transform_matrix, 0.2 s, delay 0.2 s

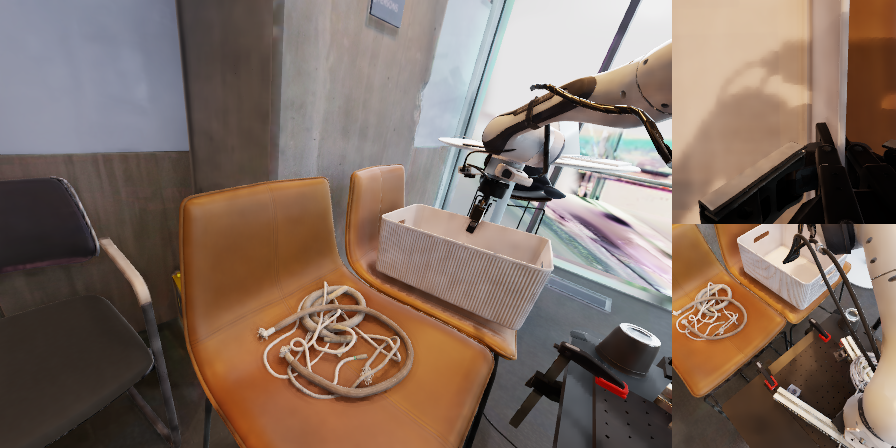R 657 -387 91, 10 18 -98, 13 -98 -17, 5. Camera 426 483 407, 62 -67 -41, -69 -71 12
matrix: 0.986 0.134 0.099 0.657 0.114 -0.977 0.181 -0.387 0.121 -0.168 -0.978 0.091; gripper: 0.005

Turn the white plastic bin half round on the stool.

matrix: 0.985 0.134 0.104 0.658 0.114 -0.977 0.179 -0.387 0.126 -0.165 -0.978 0.076; gripper: 0.000
